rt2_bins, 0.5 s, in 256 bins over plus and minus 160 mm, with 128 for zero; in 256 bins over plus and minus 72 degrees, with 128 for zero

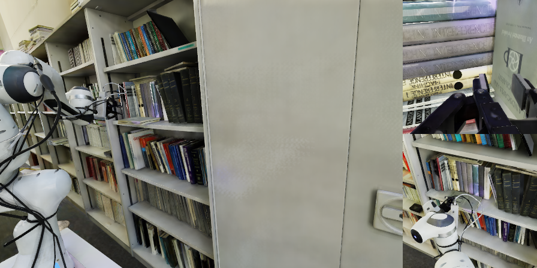R 572 302 535, 97 0 -24, -24 -2 -97, 33. Camera -131 -813 611, 79 58 -21, 58 -81 -8

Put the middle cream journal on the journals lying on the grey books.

0 128 128 128 128 128 128 160
